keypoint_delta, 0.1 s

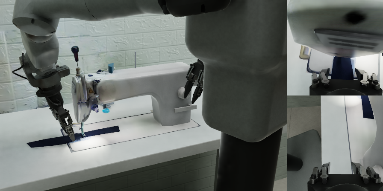R 154 421 1090, -35 93 -13, -35 0 94, 54. L -252 546 1064, 24 96 14, 50 0 -86, 66. Camera 561, 0 35 94, 100 0 0

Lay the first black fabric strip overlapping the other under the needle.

R500500500501500496498500504 L490500497499500490501500501
